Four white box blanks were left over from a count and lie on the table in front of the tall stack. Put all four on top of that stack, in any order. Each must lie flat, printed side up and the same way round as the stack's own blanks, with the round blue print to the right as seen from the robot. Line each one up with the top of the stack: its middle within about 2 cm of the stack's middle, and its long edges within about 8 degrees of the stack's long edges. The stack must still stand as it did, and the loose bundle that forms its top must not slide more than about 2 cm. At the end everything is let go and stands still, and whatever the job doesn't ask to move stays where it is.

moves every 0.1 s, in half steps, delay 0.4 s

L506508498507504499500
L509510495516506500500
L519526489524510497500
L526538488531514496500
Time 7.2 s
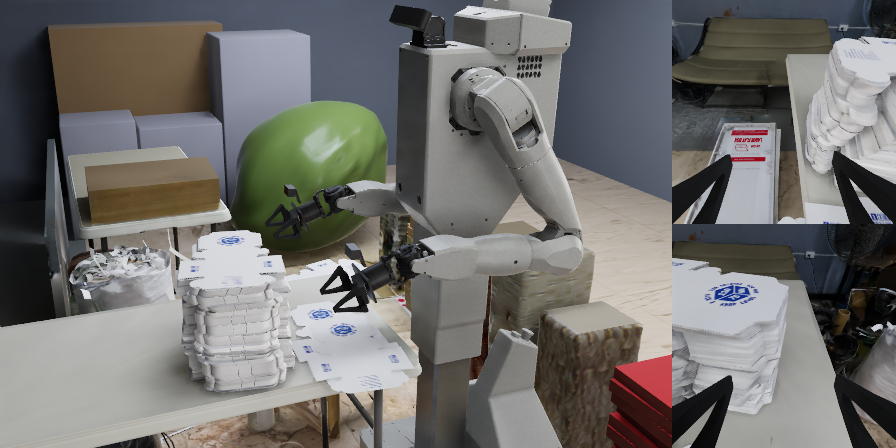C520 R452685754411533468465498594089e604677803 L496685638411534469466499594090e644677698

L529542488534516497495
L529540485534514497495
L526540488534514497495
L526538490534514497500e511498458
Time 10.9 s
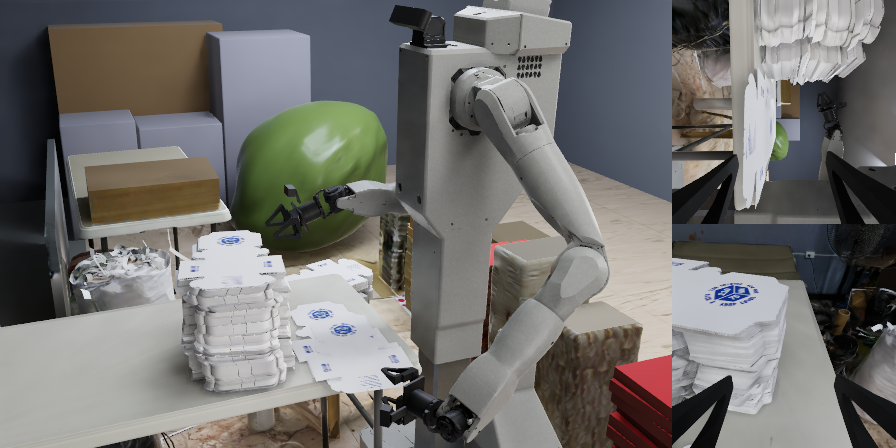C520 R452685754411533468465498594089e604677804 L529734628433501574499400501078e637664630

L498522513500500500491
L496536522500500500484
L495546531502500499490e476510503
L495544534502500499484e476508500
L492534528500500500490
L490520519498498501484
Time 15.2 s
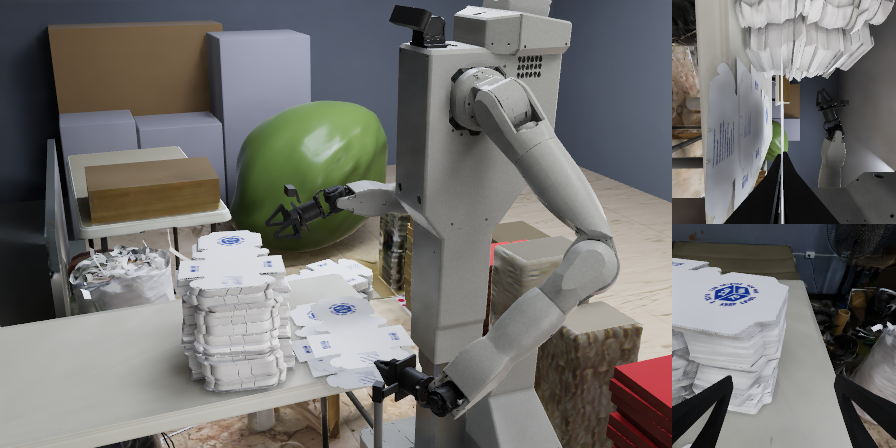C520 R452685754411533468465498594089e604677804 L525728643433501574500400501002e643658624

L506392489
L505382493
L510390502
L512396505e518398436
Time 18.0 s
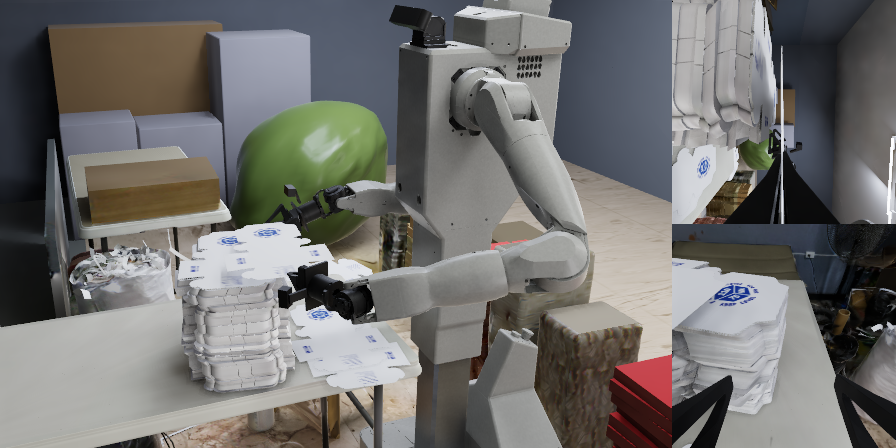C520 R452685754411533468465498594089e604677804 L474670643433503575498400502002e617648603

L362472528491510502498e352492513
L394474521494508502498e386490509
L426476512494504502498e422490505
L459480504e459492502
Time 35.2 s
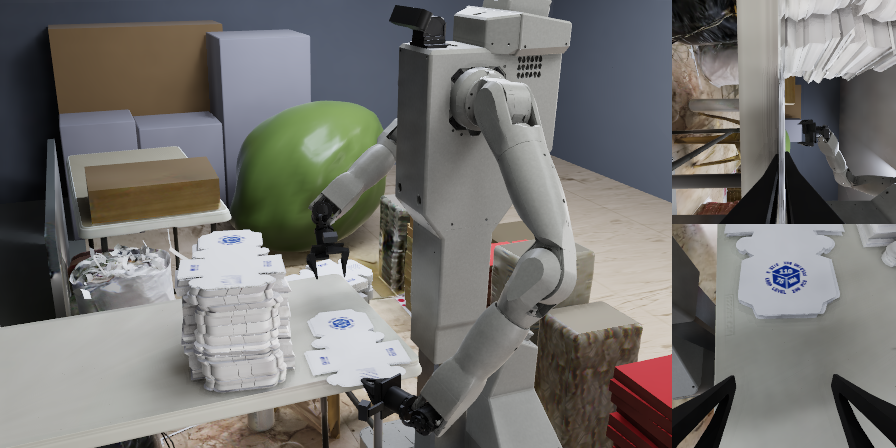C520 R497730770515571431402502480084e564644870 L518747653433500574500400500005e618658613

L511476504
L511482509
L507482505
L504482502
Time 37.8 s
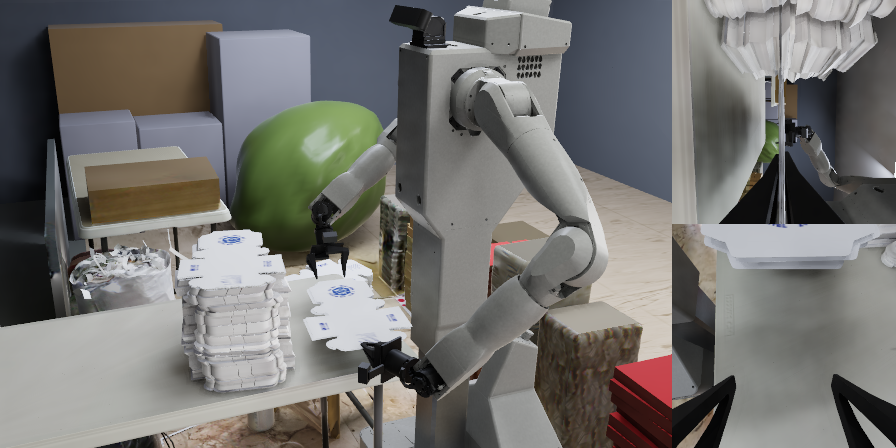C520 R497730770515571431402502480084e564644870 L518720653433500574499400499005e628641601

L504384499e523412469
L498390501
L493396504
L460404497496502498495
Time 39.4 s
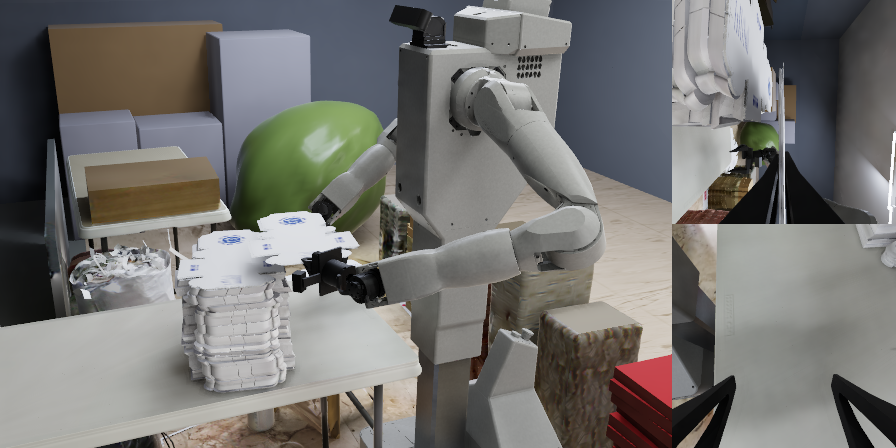C520 R497730770515571431402502480084e564644870 L480665650435505576497400504005e618633593

L370494500498504504495e373536540
L398494502e397520532
L421492500
L445494501
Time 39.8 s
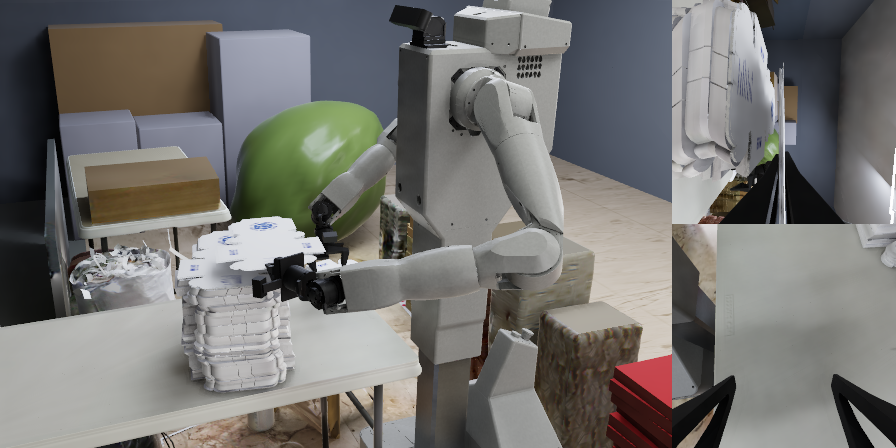C520 R497730770515571431402502480084e564644870 L458667648436505577497400505005e600646600

L459500499
L473502500e470490499
L480502502e476486494
L487494498
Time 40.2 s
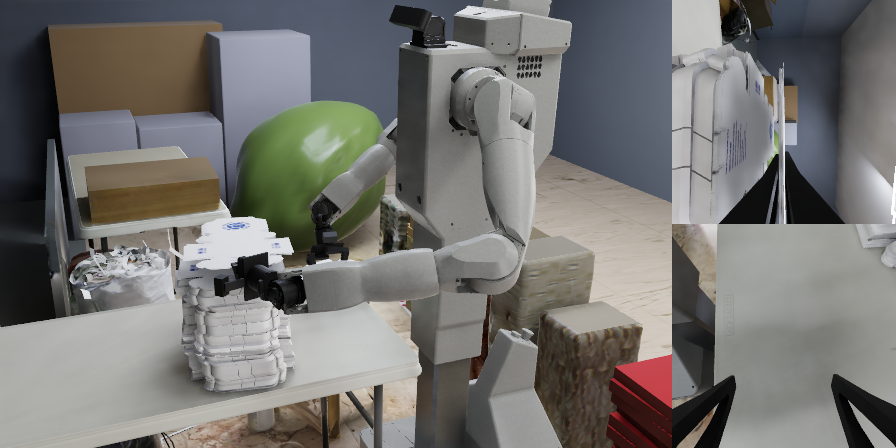C520 R497730770515571431402502480084e564644870 L441666648438505578499400505005e583650606

L490488495
L493490495
L497496497
L496498498
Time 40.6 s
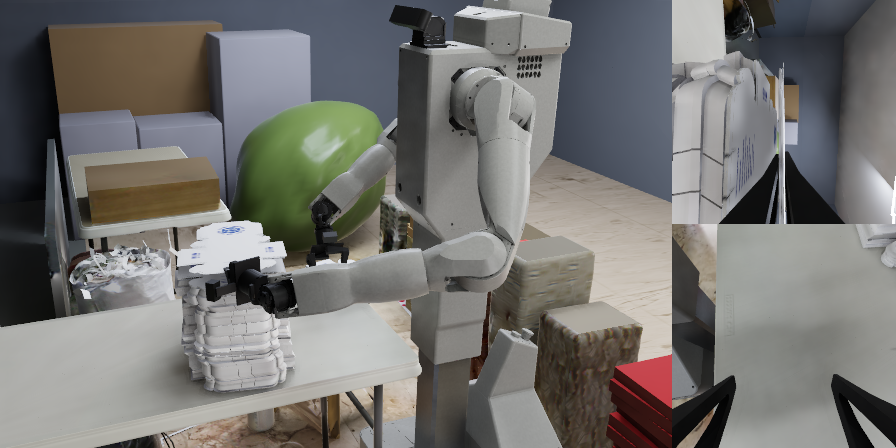C520 R497730770515571431402502480084e564644870 L436669649439506579498400505005e577650607

L496498498
hold
hold
hold
hold
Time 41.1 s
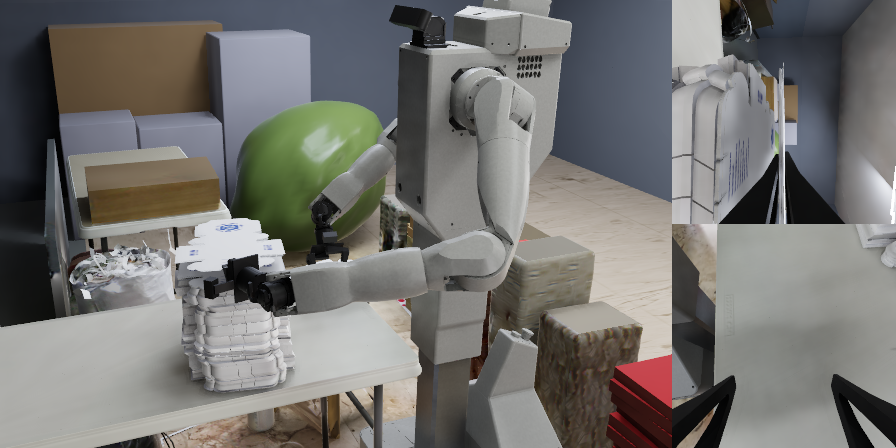C520 R497730770515571431402502480084e564644870 L436668649438505579499400505005e577649607

hold
L500508500
L500518500
L500528500
L500530503
L501512507502502499514e493490492
L502498506500502497513e495482486
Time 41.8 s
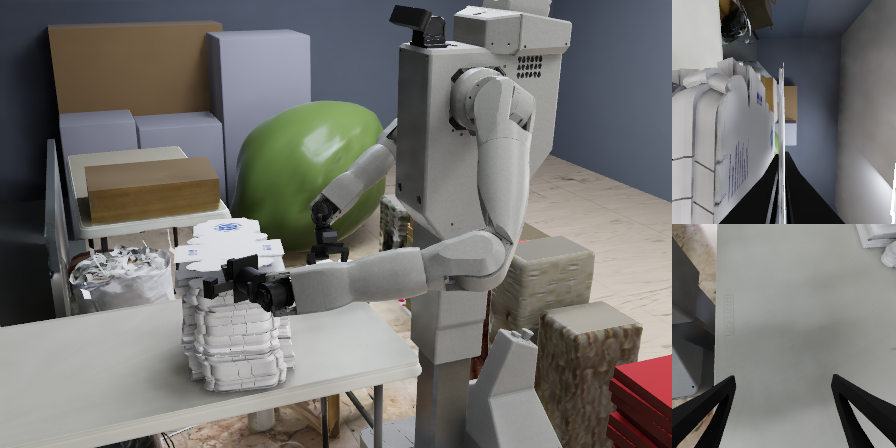C520 R497730770515571431402502480084e564644870 L435668648438505578499400505005e576649607

L500492500487502498514
L496482490479500500505
L496484493469500498507
L500494500466500495505
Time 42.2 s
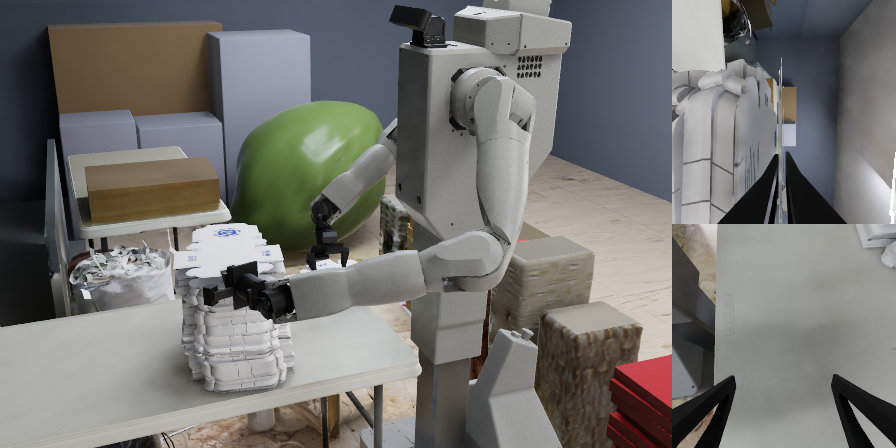C520 R497730770515571431402502480084e564644870 L435672649438504579498400504011e576649607

L501494504465500496508
L502498506463500495506
L502500506463502495508
L501496504465502496505
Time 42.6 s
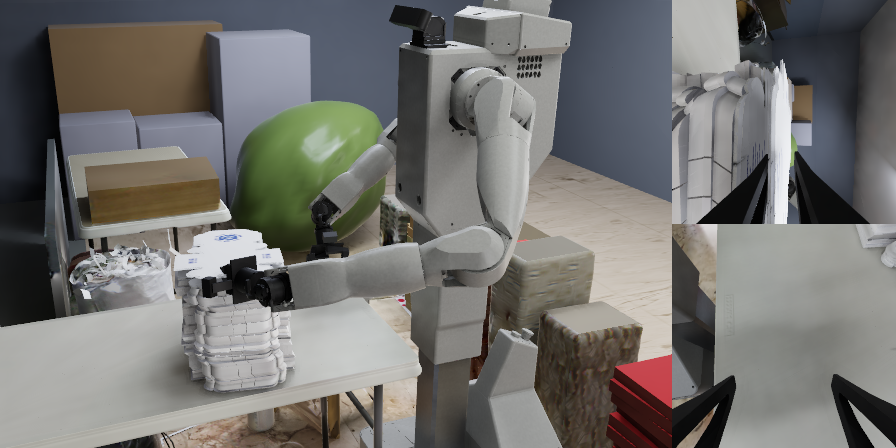C520 R497730770515571431402502480084e564644870 L435671648438515577496401516022e575646604

L498494504468500496507
L500494503470500497505e491472484
L502498493483502499500e497476484
L503496479493502501500
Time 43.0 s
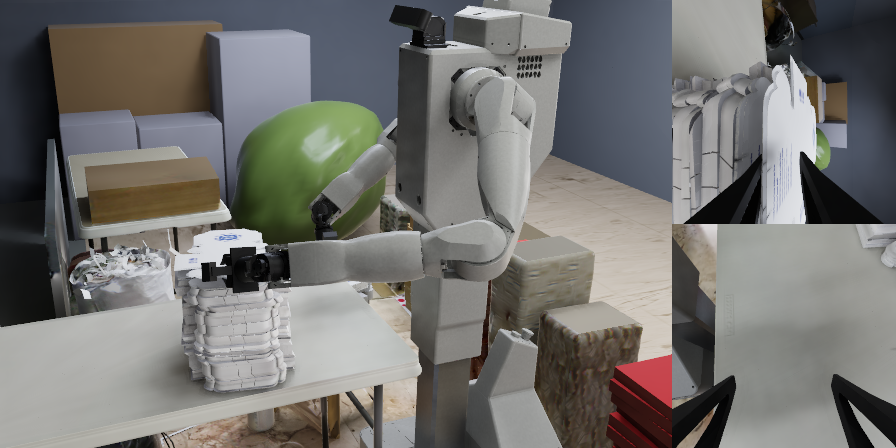C520 R497730770515571431402502480084e564644870 L435671649440538570492410543032e575641600

L505498461
L511510445
L511508443
L509502450
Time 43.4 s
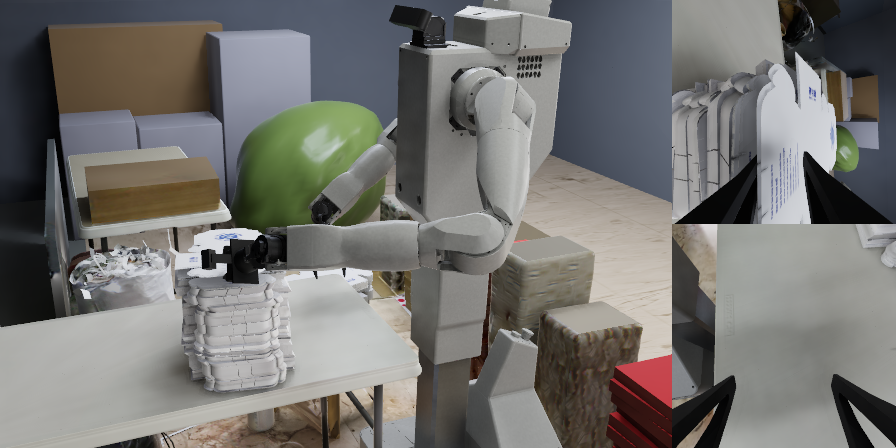C520 R497730770515571431402502480084e564644870 L435670651441549564492417556038e574636598

L508500461
L506500471e505478485
L504502475e502476485
L501498477
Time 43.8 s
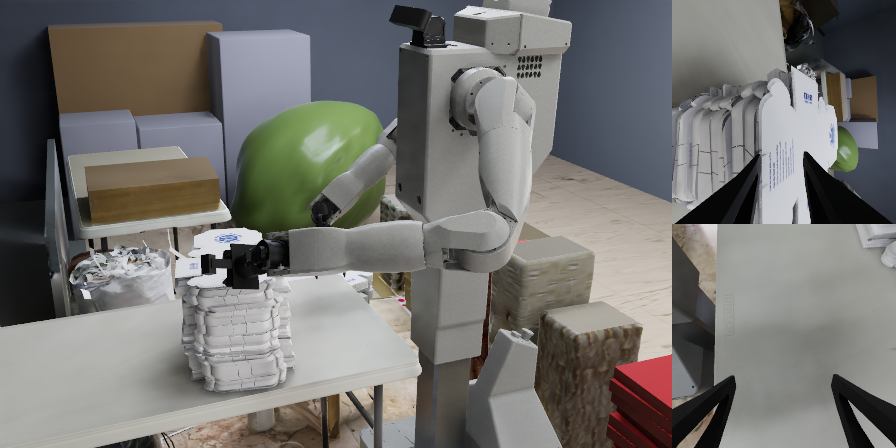C520 R497730770515571431402502480084e564644870 L436671643441549564492417556038e576635596

L501498480
L504502483
L505502482
L504504478
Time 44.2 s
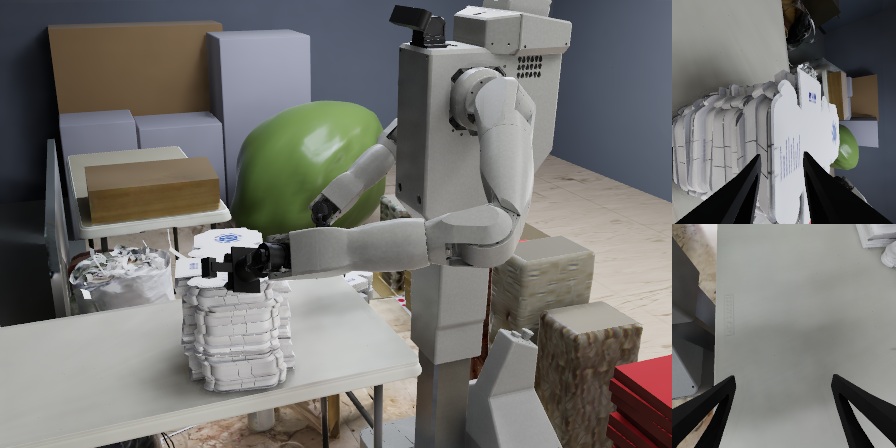C520 R497730770515571431402502480084e564644870 L437670638442550564492418556038e577631594

L504502480e502478487
L502502487e501480489
L499494487
L498494491
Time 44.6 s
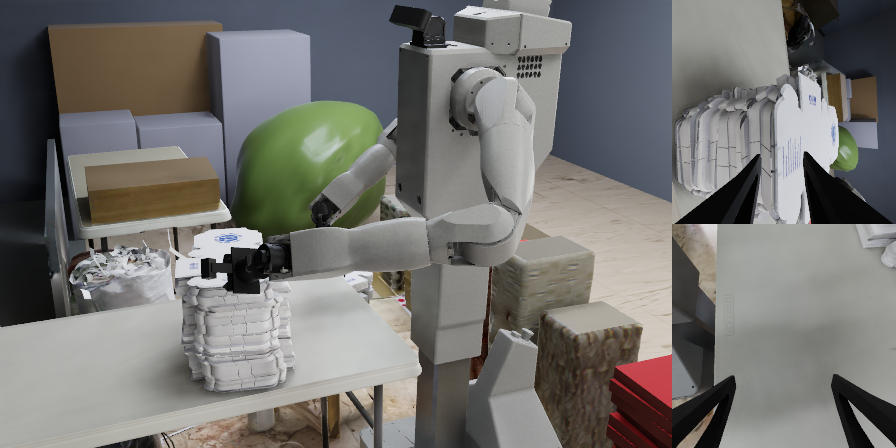C520 R497730770515571431402502480084e564644870 L437670635441549564492417556038e577630593

L502506496
L502506496
L502506496
L502506496
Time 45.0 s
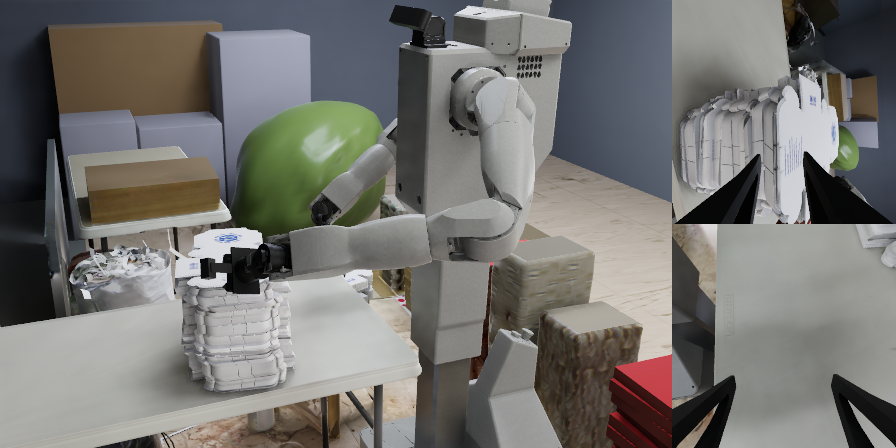C520 R497730770515571431402502480084e564644870 L437669634441549564492418556038e577628592

L502504499
hold
hold
hold
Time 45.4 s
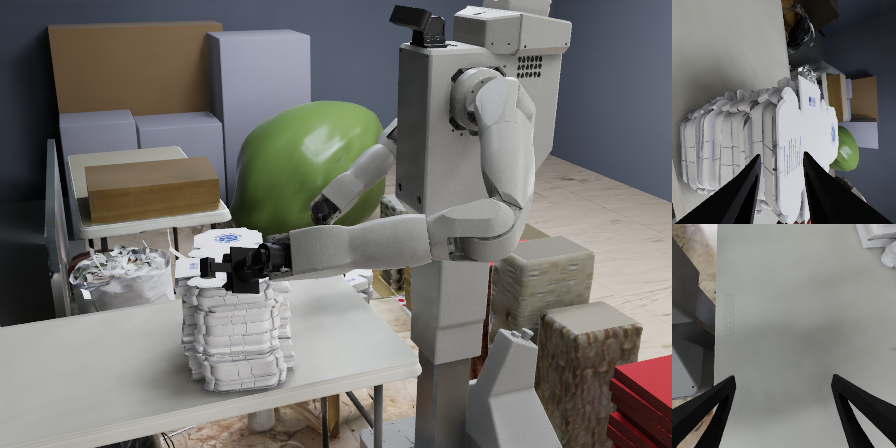C520 R497730770515571431402502480084e564644870 L437668633441549564492417556038e577628592

hold
hold
hold
hold
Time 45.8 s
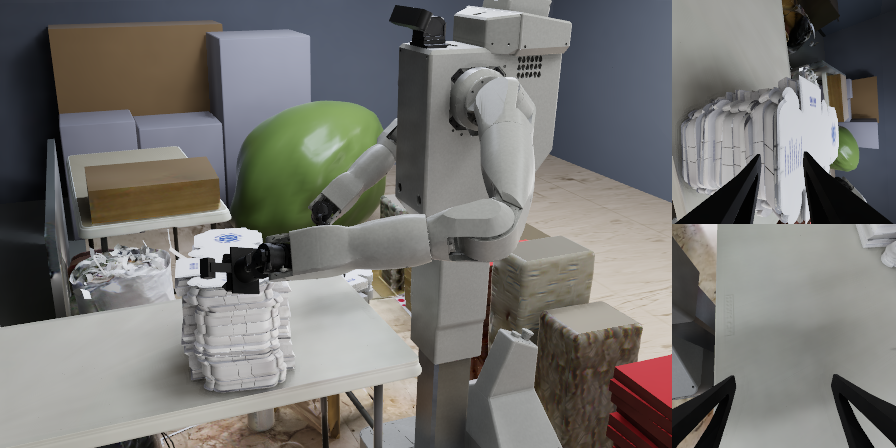C520 R497730770515571431402502480084e564644870 L437669633441549564492418556038e577628592

hold
hold
hold
hold
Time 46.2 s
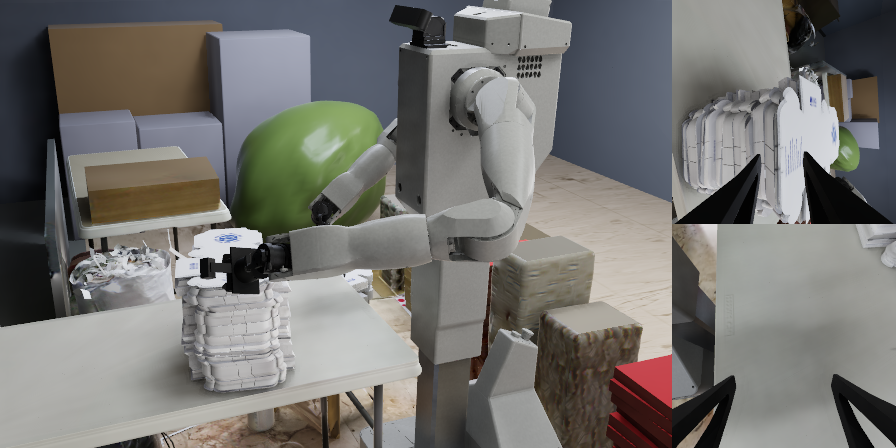C520 R497730770515571431402502480084e564644870 L437669633441549564492418556038e577628592

done
